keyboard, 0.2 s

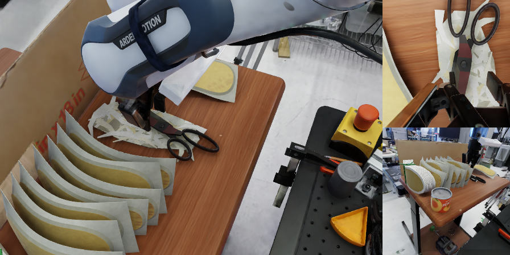R -71 628 480, -1 100 -1, -49 -1 -87, 47. Camera 670, 0 81 59, 100 0 0

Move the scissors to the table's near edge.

> d1 f2 w2 e2
